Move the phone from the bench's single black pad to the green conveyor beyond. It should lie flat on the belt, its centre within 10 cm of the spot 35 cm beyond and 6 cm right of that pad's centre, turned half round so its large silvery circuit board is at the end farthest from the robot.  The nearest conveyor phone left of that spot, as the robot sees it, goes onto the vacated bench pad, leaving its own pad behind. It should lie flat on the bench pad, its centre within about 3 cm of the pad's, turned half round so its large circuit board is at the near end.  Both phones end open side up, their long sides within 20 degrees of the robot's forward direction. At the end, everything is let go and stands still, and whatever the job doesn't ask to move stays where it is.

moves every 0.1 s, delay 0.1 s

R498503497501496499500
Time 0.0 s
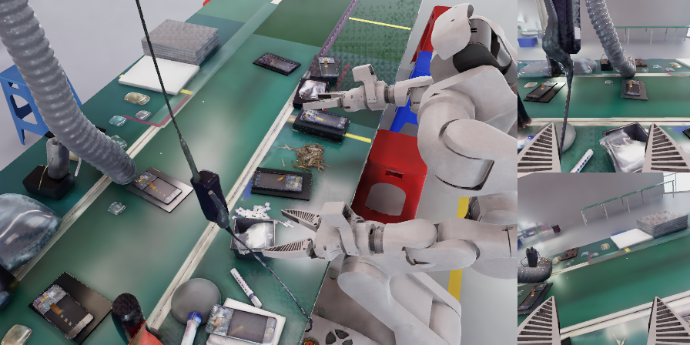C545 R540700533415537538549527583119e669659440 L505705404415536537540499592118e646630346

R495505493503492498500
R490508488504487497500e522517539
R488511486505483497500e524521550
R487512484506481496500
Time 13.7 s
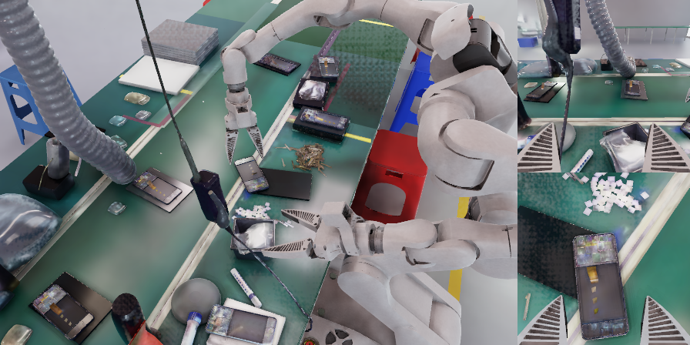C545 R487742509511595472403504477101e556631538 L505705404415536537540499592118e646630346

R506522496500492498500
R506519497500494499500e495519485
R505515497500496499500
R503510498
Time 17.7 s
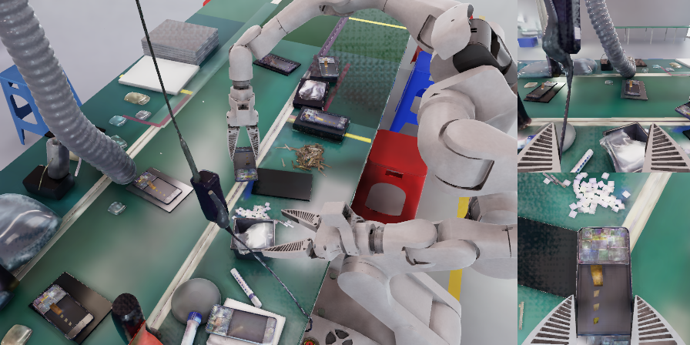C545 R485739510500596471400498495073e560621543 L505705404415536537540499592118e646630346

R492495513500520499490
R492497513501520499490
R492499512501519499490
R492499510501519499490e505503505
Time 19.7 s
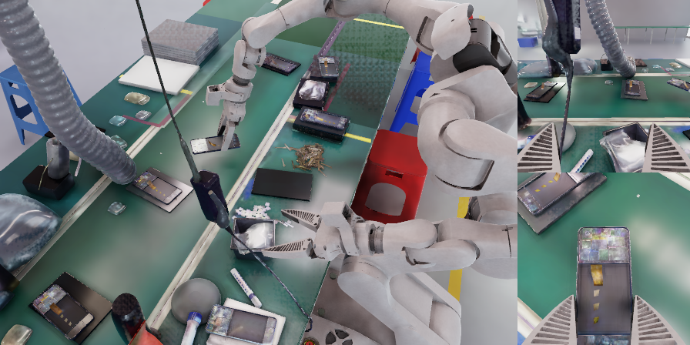C545 R465737526471596494479499598072e561628544 L505705404415536537540499592118e646630346

R493512509500519498490
R492513508500519499490e492522486
R491515508500518499490e491524484
R494521509500519498490
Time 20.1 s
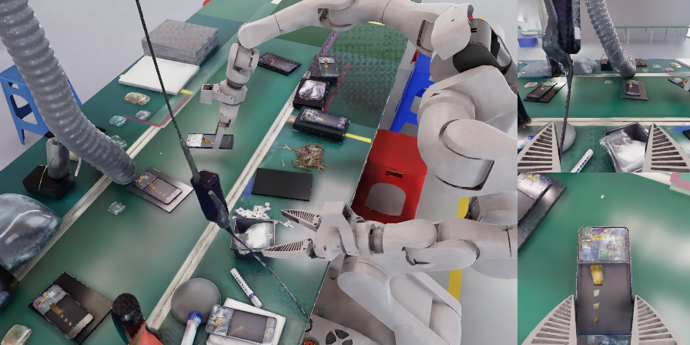C545 R460739530471596502507500600072e558634539 L505705404415536537540499592118e646630346

R493521507500517498490
R495515503500510499490
R497514500500506500490
R498514500499504500490
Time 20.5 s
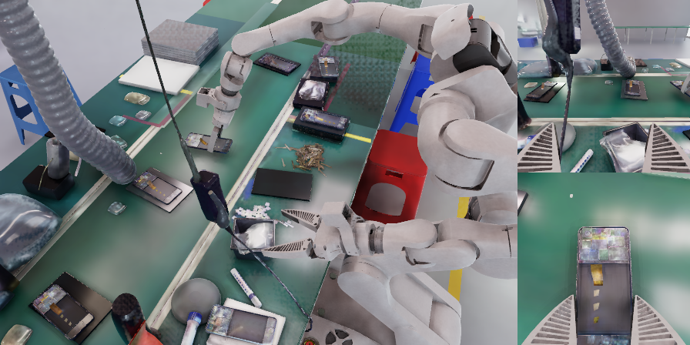C545 R457745533474596508527499596072e554641532 L505705404415536537540499592118e646630346

R500514500499503499490
R500511499500503499490
R502510499
R502510499500502499490
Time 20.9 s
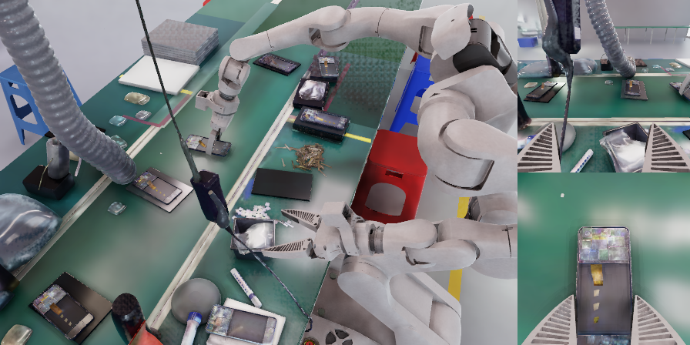C545 R456749534474596509531499595072e553644529 L505705404415536537540499592118e646630346

R501509500
R500509499499502500490
R501509499
R501507499
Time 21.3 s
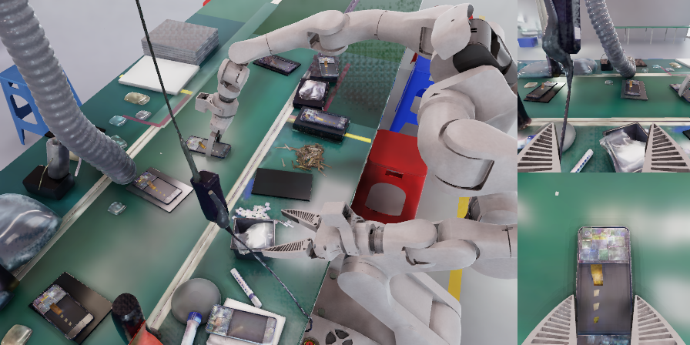C545 R455751534474596510534499594072e552645526 L505705404415536537540499592118e646630346

R502504499
R503503500
R503503501
R502503501
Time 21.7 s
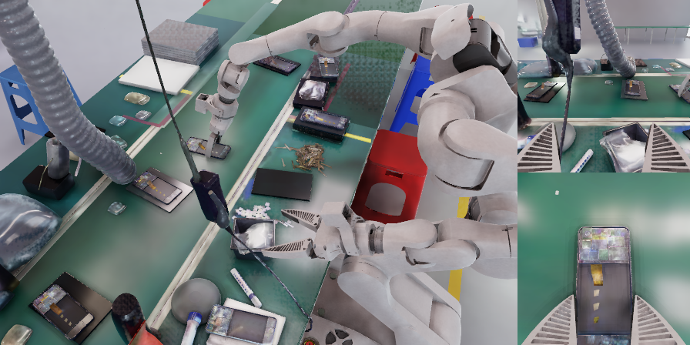C545 R455752533474596509535500594072e552646526 L505705404415536537540499592118e646630346

R502503501
R502503501
R501502501
hold
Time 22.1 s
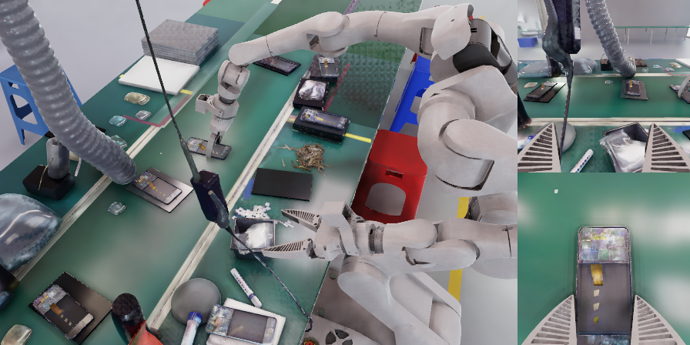C545 R455752533474596509535500594072e552646526 L505705404415536537540499592118e646630346

hold
hold
R501501500500500500529
R501500500500500500529
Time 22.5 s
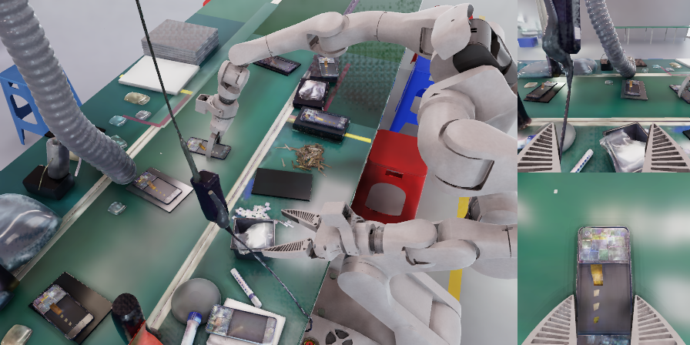C545 R455753534474596509534500594077e552646525 L505705404415536537540499592118e646630346

R500500500500500500518
hold
hold
hold
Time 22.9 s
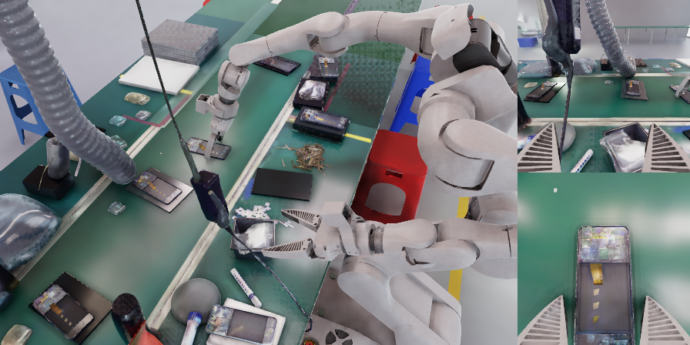C545 R455753534475596509534500594099e552646526 L505705404415536537540499592118e645630345

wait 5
R500494500 L502496512499504502500
R501488501 L504492524499508503500
R500482502 L500492533499510504500
R499480503500501501500 L495493537498510504500
R500480504 L494494538498510503500
